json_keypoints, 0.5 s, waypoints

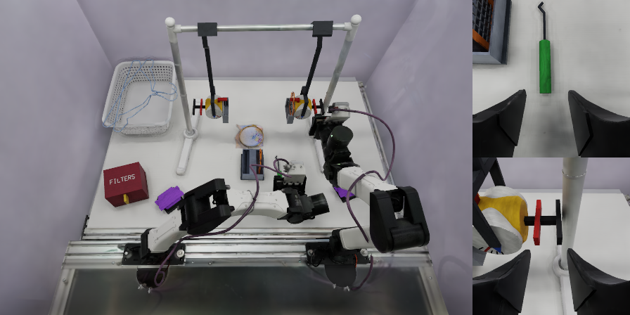R 420 -265 190, 100 0 -6, 0 -100 3, 44. L 215 -140 64, 87 0 -50, 0 -100 1, 51. Camera -177 35 956, 50 0 -87, 0 -100 0
{"right": {"points": [300.3, -264.4, 197.7, 420.1, -232.8, 189.2, 420.0, -296.9, 190.9]}, "left": {"points": [110.7, -139.3, 123.4, 215.0, -175.6, 64.4, 214.8, -104.1, 63.4]}}

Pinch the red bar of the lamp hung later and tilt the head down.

{"right": {"points": [311.9, -264.2, 197.5, 431.7, -232.7, 188.9, 431.6, -296.3, 190.4]}, "left": {"points": [110.7, -139.3, 123.4, 215.0, -176.0, 64.4, 214.8, -103.6, 63.4]}}
